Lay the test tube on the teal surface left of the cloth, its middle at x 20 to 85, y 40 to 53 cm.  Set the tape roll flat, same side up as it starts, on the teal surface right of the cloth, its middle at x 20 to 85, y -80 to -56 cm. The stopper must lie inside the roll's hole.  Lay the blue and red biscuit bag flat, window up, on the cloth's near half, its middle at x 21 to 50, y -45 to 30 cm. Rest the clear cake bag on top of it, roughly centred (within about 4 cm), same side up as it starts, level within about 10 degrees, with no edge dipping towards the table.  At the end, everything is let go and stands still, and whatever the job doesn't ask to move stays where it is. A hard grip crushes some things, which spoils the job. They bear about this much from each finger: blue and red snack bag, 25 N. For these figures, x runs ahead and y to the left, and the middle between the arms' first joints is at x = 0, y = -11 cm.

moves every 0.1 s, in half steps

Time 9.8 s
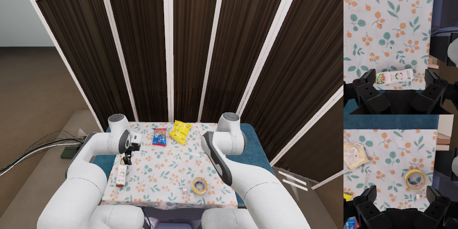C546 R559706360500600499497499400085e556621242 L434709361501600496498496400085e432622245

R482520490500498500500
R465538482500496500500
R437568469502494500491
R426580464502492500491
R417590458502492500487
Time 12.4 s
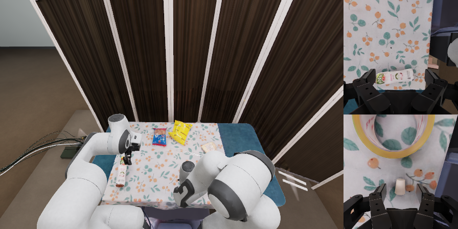C546 R515775337500600499513499401052e545616291 L434709361501600496498496400085e432622245

R498520502
R498508502502500498460
R498504502502500500460
R498502502500500500460
R498502500500500502460
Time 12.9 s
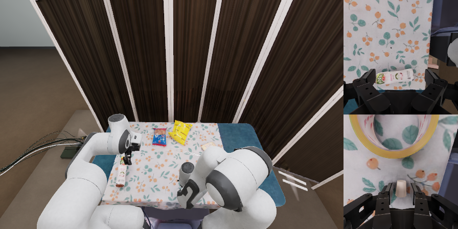C546 R515777337500600500513500401027e546616294 L434709361501600496498496400085e432622245

R498480500500500500469
R498456500500498500478
R500444498500498500486
R499452496500500500487
R503482496498500500487
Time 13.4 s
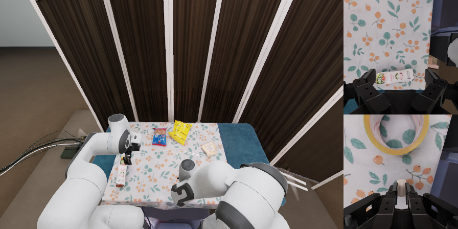C546 R515767337500600501513500401012e548614278 L434709361501600496498496400085e432622245

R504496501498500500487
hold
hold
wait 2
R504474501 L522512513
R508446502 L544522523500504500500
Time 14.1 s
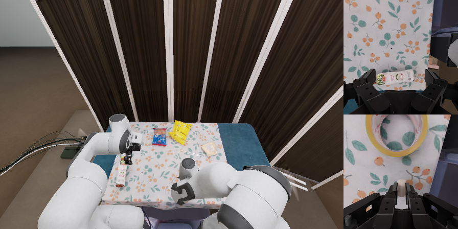C546 R515764338500600500513500401012e548615274 L437711362501600497497497400085e432621248

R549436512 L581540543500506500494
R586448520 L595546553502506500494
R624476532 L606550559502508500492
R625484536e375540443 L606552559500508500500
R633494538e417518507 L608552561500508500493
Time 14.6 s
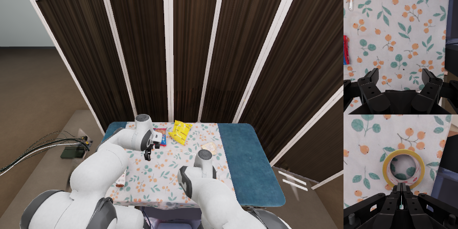C546 R540755345501600500513500401001e538620252 L462723375500600497489497401074e434615267

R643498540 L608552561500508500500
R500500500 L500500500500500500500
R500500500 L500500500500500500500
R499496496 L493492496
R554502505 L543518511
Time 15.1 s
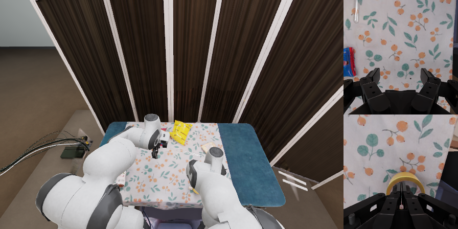C546 R552755347500600500513500401001e534620255 L471727379501600498487498401071e436614276

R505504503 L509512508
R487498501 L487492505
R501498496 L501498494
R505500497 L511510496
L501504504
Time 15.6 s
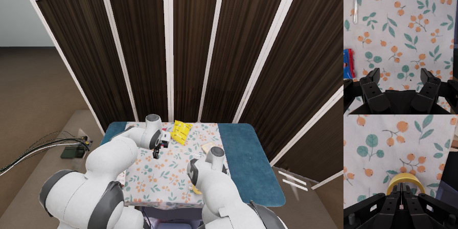C546 R551755347500600500513500401001e534619257 L471728379501600497487498401071e437614278

L499500504
hold
hold
hold
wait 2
R475500495502500492514
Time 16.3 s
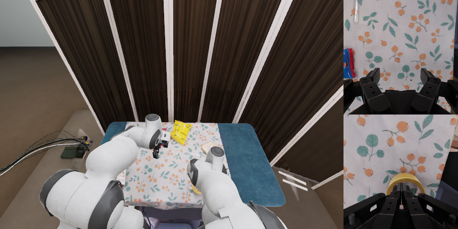C546 R551755347501600500514500401002e534620256 L471728379501600497487498401071e437614278

R449502487503500486511
R419502479504500478526
R411502475503500476518
R409508477503500474537
R412512480504502472528
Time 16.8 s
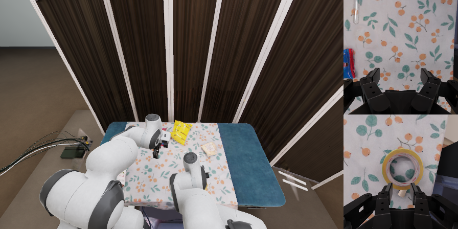C546 R530756342521598503515500401036e529626245 L471728379501600497487498401071e437614278

R441526488504502482520
R464534495501502494512
R489524502
R495510503
R496498501
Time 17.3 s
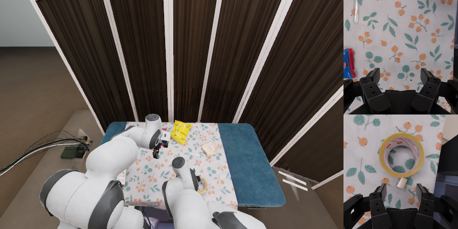C546 R524760341526597504514500401052e525626249 L471728379501600497487498401071e437614278

hold
hold
hold
R496522501500522500494
R491544502500544502494
R489558506498538502494
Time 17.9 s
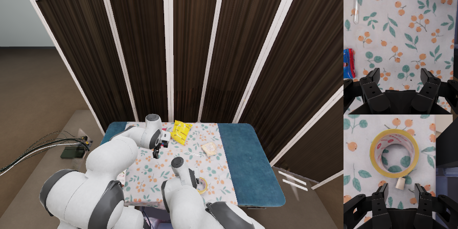C546 R523766340526597499494500400045e521625256 L471728379501600497487498401071e437614278

R492554509500524502500
R500546502500510500500
R500540500
R498528502
R497520504e482508517
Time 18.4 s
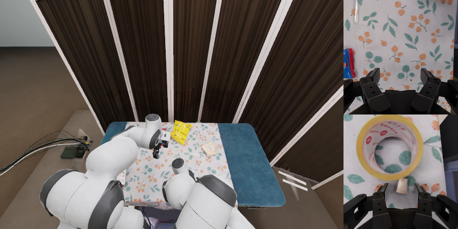C546 R524776341526597496487500401043e517625272 L471728379501600497487498401071e437614278

R494510501502500500460e486508499
R498504502502500500460
R498500502500500500460
R500500500500500502469
R494470501500498502477
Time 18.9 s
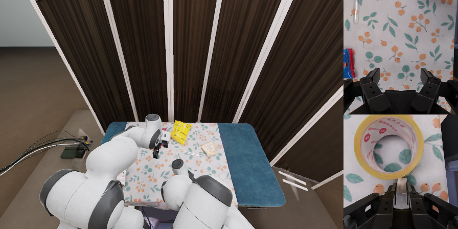C546 R524776341526597497487500401015e515626270 L471728379501600497487498401071e437614278

R491438502500498500485e532492425
R489426496498500500485e533500403
R494434499500500498485
R500464500
R500488500
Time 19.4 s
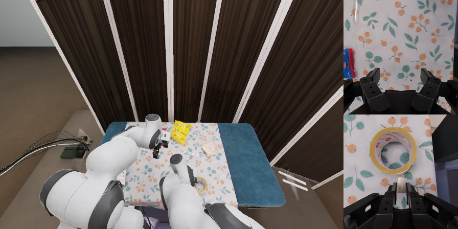C546 R522762341526597497487500401015e521626254 L471728379501600497487498401071e437614279

hold
hold
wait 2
R513480515 L520510512
R526458530 L542520523500504500500
R568458547 L575538542502506500495
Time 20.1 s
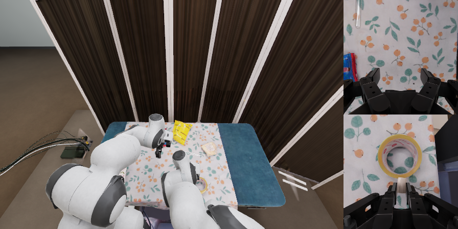C546 R526758345525597497487500401015e521626255 L477731382501600498485498401070e438614285

R598474551 L590546549502506500495
R622494554 L598548557502508500492
R619498555 L600548558500508500500
R615500548 L602548560502506500493
R619500545 L602552558502508500500
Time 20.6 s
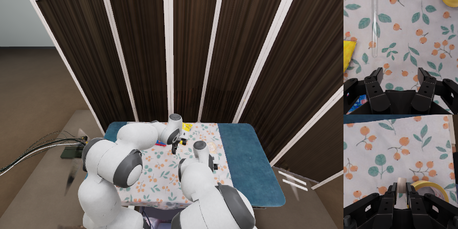C546 R553756357526597497487500401015e520623268 L500742395500600498479498402061e445620309

R622502542 L600554558502510500492
R620504541 L596554557502508500495
R621506539 L579554551502506500495
R621506539 L567554541
R621508537 L539546527
